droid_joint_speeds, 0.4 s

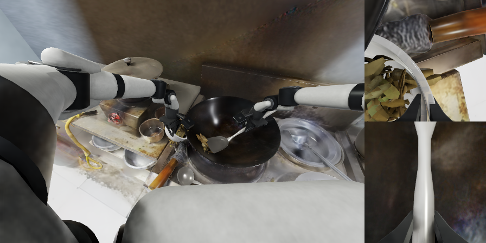R joints -60 53 -77 -81 -3 -5 -54, 486 -250 157, -1 17 -99, 94 34 5, 15. L joints -71 25 -88 -70 2 -6 -76, 462 104 173, -33 6 -94, -71 65 29, 6. Torso joints 689. Base. Camera 65 55 678, 68 0 -73, -3 -100 -3

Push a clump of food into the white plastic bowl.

[0.01, -0.03, 0.03, 0.07, -0.07, -0.09, 0.01, 1.00, -0.09, 0.18, -0.17, -0.41, 0.26, 0.34, 0.07, 1.00, 0.000, 0.000, 0.000, 0.000]
